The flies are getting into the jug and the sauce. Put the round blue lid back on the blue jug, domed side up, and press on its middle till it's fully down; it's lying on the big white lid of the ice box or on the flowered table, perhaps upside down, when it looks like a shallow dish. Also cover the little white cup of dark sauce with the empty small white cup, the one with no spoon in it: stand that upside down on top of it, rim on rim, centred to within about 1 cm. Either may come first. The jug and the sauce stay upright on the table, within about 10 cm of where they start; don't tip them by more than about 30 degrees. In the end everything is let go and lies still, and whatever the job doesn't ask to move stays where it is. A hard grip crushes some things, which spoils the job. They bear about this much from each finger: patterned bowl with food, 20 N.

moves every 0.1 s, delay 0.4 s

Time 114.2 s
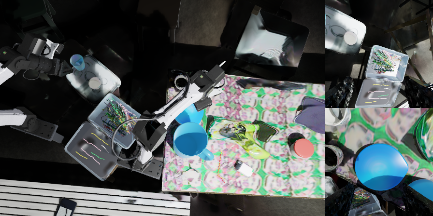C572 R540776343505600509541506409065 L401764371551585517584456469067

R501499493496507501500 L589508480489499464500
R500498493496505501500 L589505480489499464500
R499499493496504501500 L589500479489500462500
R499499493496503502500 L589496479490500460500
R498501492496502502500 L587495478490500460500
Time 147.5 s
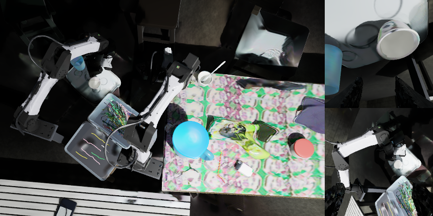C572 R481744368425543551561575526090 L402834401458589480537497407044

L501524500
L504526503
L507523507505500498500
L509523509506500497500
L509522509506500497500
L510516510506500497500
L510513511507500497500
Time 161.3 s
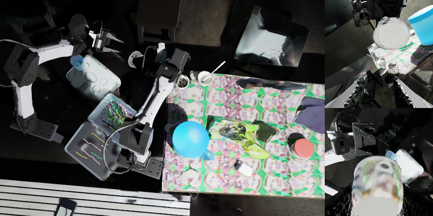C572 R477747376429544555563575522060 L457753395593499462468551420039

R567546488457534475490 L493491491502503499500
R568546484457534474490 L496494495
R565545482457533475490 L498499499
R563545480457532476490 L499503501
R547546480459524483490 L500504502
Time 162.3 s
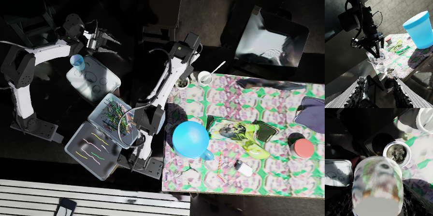C572 R517769374495598520572517433060 L454748391591498458466554423039

R503507488489501496490 L500502502
R503508488490501497490 L501501502
R502509490491501498490 L501501501
R502509492493501498490
R502506495495500499490 L501501501
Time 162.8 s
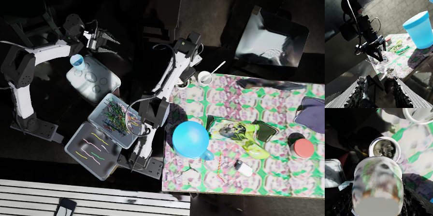C572 R519774372496600506569507428060 L454748391591498458465554423039

R501502498 L500501502
L500501501
L500501501
hold
hold
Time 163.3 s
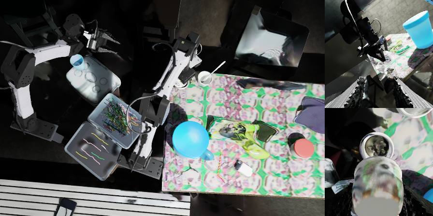C572 R519776369499600497568499427060 L454748391591498458465554423039

R504507506
R508514511501500501490
R507514511
R508516511
R508514511504500501490
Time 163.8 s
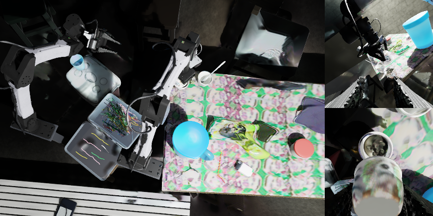C572 R519776369499600497568498427060 L454749391591498458465554423039

R509514513505500500490
R508514513505499501490
R507516510503499501490
R505516507503500501490
R504516506503500501490
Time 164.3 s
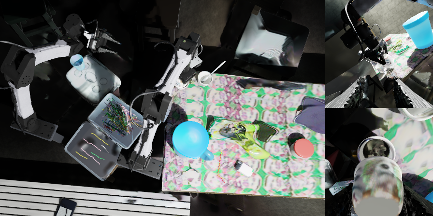C572 R520781371498600495568498427060 L454749391591498458465554423039

R504516504503500501490
R504514505503499501490
R504511505504499501490
R504508505504500501490
R503507504503500501490
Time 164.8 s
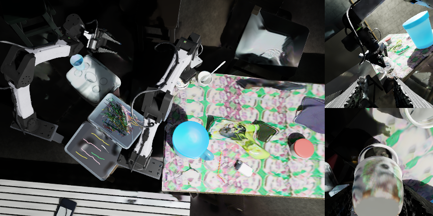C572 R521785373498600495568498427060 L454749391591498458465554423039

R503505504503500501490
R503504503503500501490
R503504503503499501490
R503504503503500501490
R502501502
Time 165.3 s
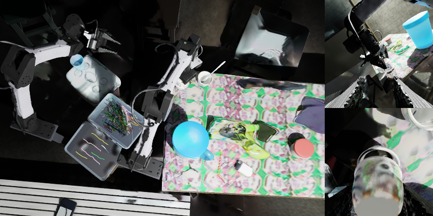C572 R521787373498600495568498427060 L454749391591498458465554423039

R501499502
R499498501
R498497501
R499497500
R499496500
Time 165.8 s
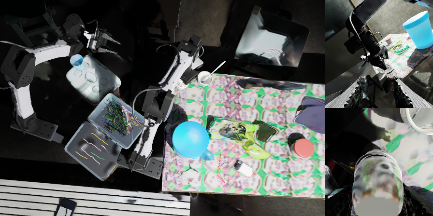C572 R523789374498600497568499427060 L454749391591498458465554423039

R499496500
R500496499
R500497499
R499497500
R500497500
R500497500
R500497500
R500497500
R500497500
R500497500
R500498499
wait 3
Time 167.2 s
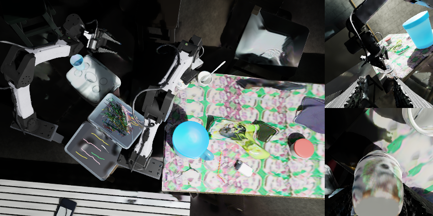C572 R523789374498600498568500427060 L454749391591498458465554423039

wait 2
R500503500
R500505500
R500507500
R500509501
R501510503
R502509504
R502510505
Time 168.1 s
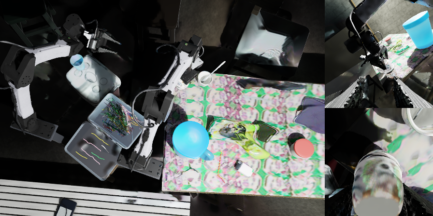C572 R523788374498600498568500427060 L454749391591498458465554423039

R502511505
R500500500500500500490
hold
hold
hold
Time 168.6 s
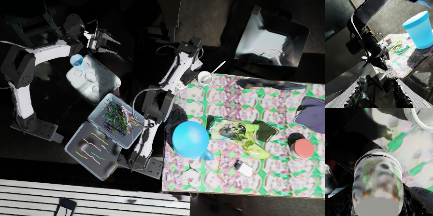C572 R522790373497600497568500427060 L454749391591498458465554423039

R501501501500500500523
R501500501500500500523
R501500501500500500517
hold
hold
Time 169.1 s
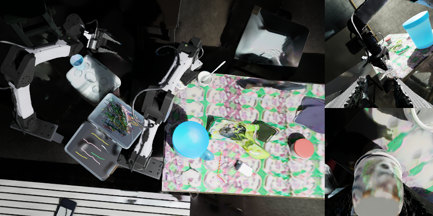C572 R522790373497600497568500427062 L454749391591498458465554423039

hold
hold
hold
R500491499
R500481499
R499468499501500499500
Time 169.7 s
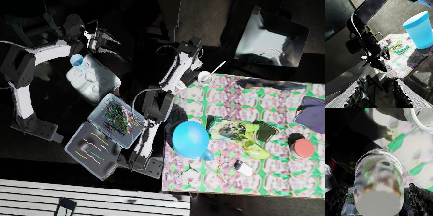C572 R522790373497600498568500427082 L454749391591498458465554423039

R498463496502500499500
R496464492504500498500
R496462492508500496500
R497471493507500496500
R498482495505500498500
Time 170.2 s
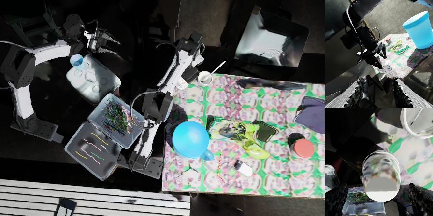C572 R523781376500600502568502427082 L454749391591498458465554423039

R499497497
R500507498
R500508498
R500507498
R501505500
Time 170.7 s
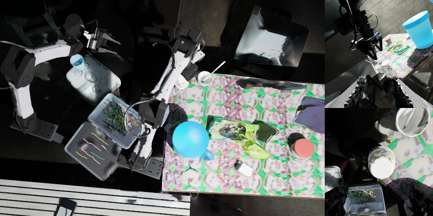C572 R522769374504599511569505428082 L454749391591498458465554423039

R502501502
R502500502
hold
hold
R500499502
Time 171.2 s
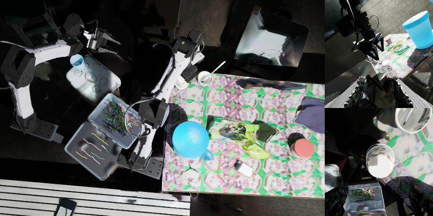C572 R522771373503600509569504427082 L454749391591498458465554423039

hold
hold
hold
hold
hold
hold
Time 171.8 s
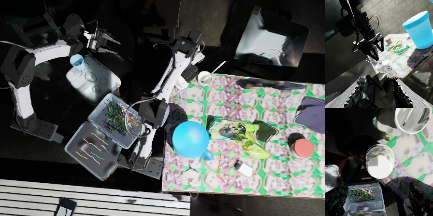C572 R522771373503600509569505427082 L454749391591498458465554423039

hold
hold
hold
hold
hold
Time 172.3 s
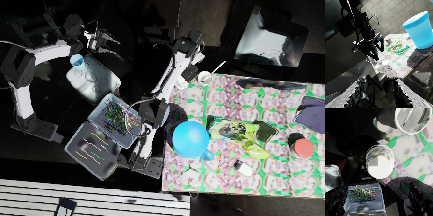C572 R522771373503600509569505427082 L454749391591498458465554423039

hold
hold
hold
hold
hold
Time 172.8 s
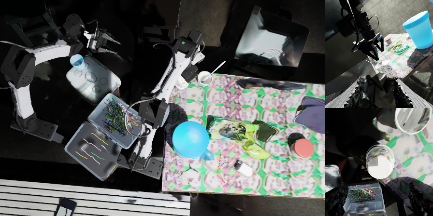C572 R522771373503600509569505427082 L454749391591498458465554423039

done
